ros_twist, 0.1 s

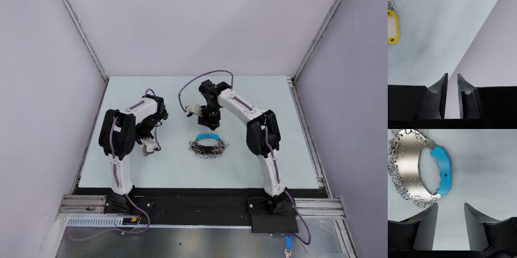R 367 -60 98, -1 25 -97, 100 1 0, 44. L 291 324 104, -31 60 -73, -47 58 67, 14. Camera -184 8 967, 52 2 -86, 1 -100 -1

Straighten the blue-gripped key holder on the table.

finished: true
